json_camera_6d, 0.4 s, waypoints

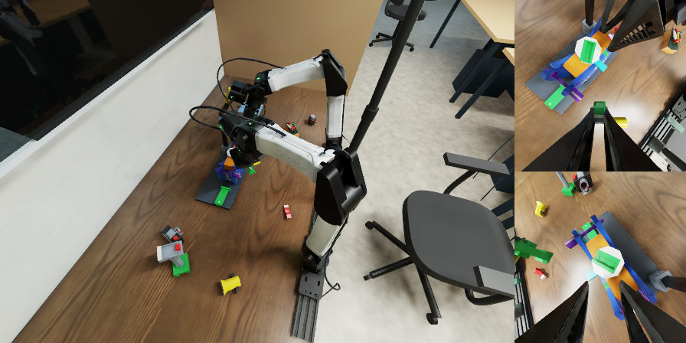R -65 -117 890, -33 90 28, -65 -43 62, 41. L -34 -40 781, -5 19 98, 90 -42 12, 13. Camera 782, 0 -62 -79
{"right": {"position": [-0.065, -0.117, 0.890], "rotation": [-0.683, -0.021, -0.730, -0.652, -0.432, 0.623], "gripper": 0.041}, "left": {"position": [-0.034, -0.040, 0.781], "rotation": [-0.430, -0.891, 0.148, 0.902, -0.415, 0.121], "gripper": 0.013}}

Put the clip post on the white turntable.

{"right": {"position": [-0.056, -0.126, 0.877], "rotation": [-0.769, -0.262, -0.583, -0.483, -0.359, 0.798], "gripper": 0.034}, "left": {"position": [-0.076, -0.062, 0.809], "rotation": [-0.206, -0.973, 0.107, 0.976, -0.197, 0.095], "gripper": 0.000}}
